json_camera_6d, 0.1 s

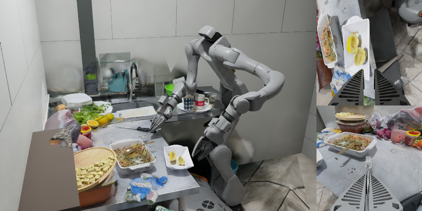R -35 145 1770, -55 75 -36, -74 -24 63, 6. L 195 254 1447, -59 78 20, 80 54 26, 28. Camera 810, 0 -94 -34
{"right": {"position": [-0.035, 0.145, 1.770], "rotation": [-0.387, -0.613, -0.689, -0.739, -0.241, 0.629], "gripper": 0.006}, "left": {"position": [0.195, 0.254, 1.447], "rotation": [-0.095, -0.317, 0.944, 0.802, 0.537, 0.261], "gripper": 0.028}}

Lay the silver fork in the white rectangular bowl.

{"right": {"position": [-0.035, 0.133, 1.766], "rotation": [-0.389, -0.616, -0.685, -0.736, -0.239, 0.633], "gripper": 0.000}, "left": {"position": [0.195, 0.254, 1.447], "rotation": [-0.095, -0.317, 0.944, 0.803, 0.536, 0.261], "gripper": 0.027}}
